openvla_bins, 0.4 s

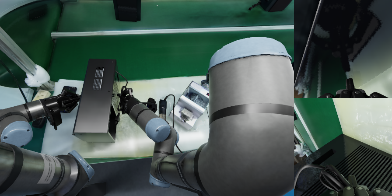R -129 -13 720, -56 -40 73, -21 92 34, 1. L -312 -8 726, 70 -30 65, -19 80 57, 1. Camera 753, 5 -45 -89

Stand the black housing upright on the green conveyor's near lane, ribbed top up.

130 127 128 128 128 128 1 126 128 128 128 128 128 0
